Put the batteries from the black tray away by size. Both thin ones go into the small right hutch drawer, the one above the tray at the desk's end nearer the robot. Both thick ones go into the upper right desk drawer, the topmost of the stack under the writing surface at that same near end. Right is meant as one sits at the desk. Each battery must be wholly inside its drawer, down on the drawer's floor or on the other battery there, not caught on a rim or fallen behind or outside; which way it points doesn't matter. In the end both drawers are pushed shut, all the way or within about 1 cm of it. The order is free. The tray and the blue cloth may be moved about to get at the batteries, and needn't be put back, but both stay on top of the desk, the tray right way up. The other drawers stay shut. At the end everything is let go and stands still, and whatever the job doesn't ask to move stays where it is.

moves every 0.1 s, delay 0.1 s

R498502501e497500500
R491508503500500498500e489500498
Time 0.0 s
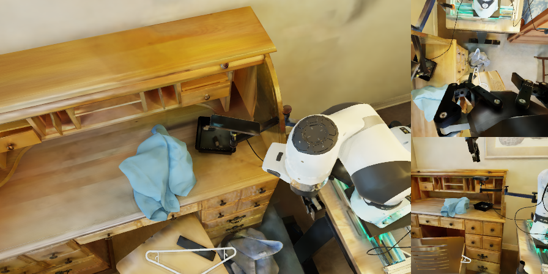C558 R559697328519598510534503406088e657634362

R481519506500499496500e475500496
R468532511500498493500e459501493
R455546517501497491500e442504488
R445559522503497489500e427508483
R439571528505496488500e416515476
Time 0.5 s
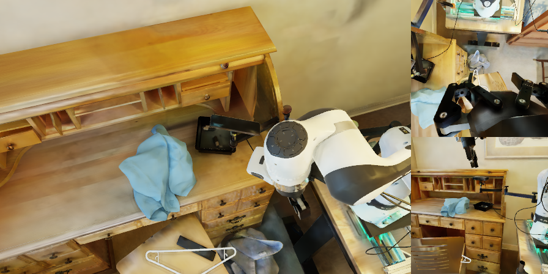C558 R553706332526596510534500406088e648634360

R436581534508495487500e409524469
R437588542511494486500e406533463
R439592549515493487500e408544457
R443591557518492487500e412553452
R447586563522490488500e419562448
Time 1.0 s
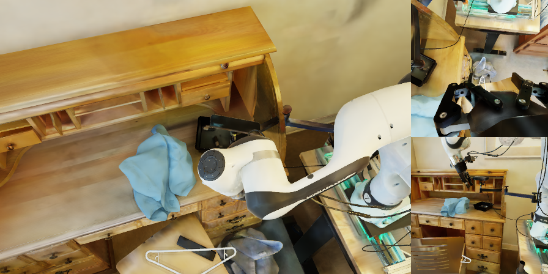C558 R534739346541589520539502408088e620643350

R451578568524488489500e428569447
R454566569526486490500e438573447
R456552568527485491500e449576449
R458538564527484492500e459575452
R459525557526483492500e468573457
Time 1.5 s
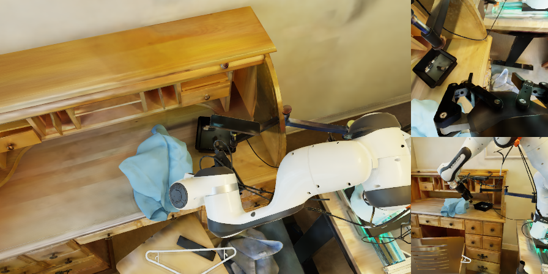C558 R522768371549574547551520417088e597664334

R461514548524483493500e476567463
R464505539522485494500e483559470
R469499529518487495500e488548477
R475495520513490497500e492535484
R481493512508494498500e495522491
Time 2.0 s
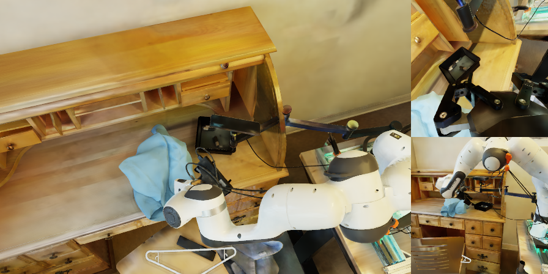C558 R513776386544555571566534433088e589684323

R486492507505496499500
R490492505503498500500
R493492504
R494492503
R495493502
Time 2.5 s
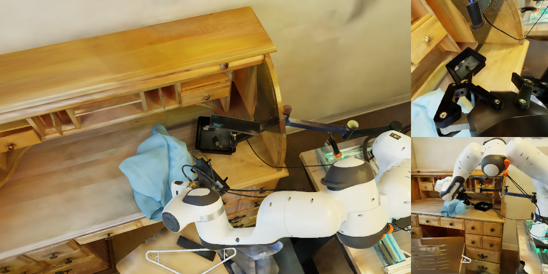C558 R510776388542551575568536437088e589688321

R496494502
R498496501
R500498501
hold
hold
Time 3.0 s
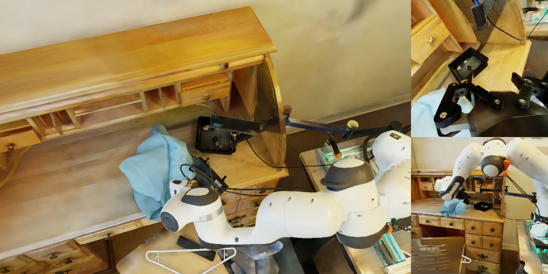C558 R508774389541550576569537438088e588689321

hold
hold
hold
hold
R497503503498505502460
R494505506496510504460
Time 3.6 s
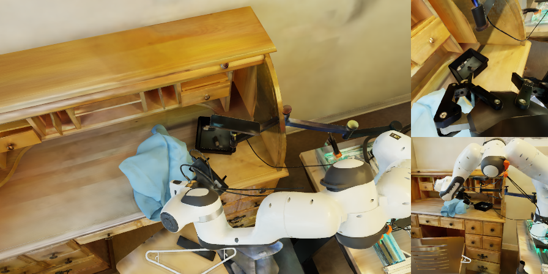C558 R509774389542550576569537438086e588690321

R482523505495514507462
R471541502494518510472
R467549508493521513481
R468551514492524514491
R477539527491528516500
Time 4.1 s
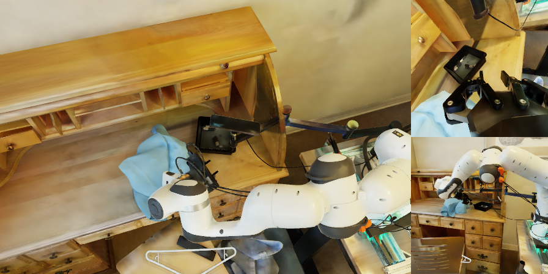C558 R503780392549557566555539426046e581698331

R484526536489531517500
R490515541488533518500
R494508542487533518500
R498506539488530516500
R500507535489526514500
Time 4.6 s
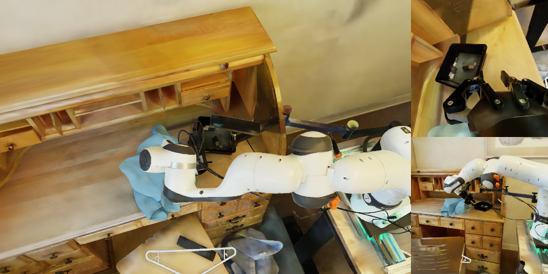C558 R501788409558572540518536409046e574708354

R501510526492520511500
R500512518493515508500
R497509505495510506500
R494507496497507505500
R493505492498505504500
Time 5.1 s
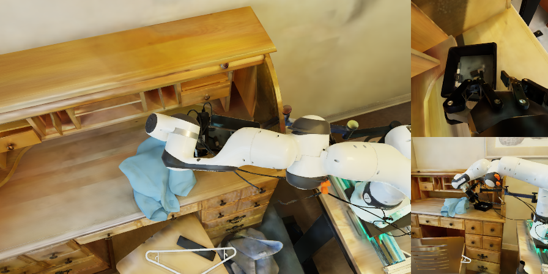C558 R504790422557579523499530404046e573708367

R493505490499505504500
R494505492499504504500
R495505493499504503500
R496504495499503503500
R496503497499502502500
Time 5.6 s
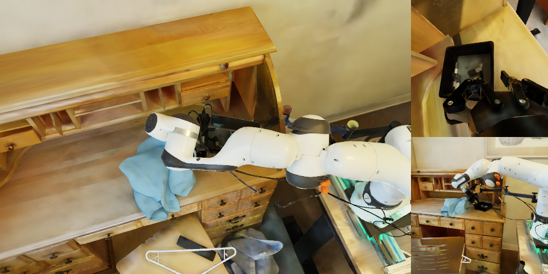C558 R503791421557580522496529404046e573708367

R497501500
R498501502
R499500502
hold
hold
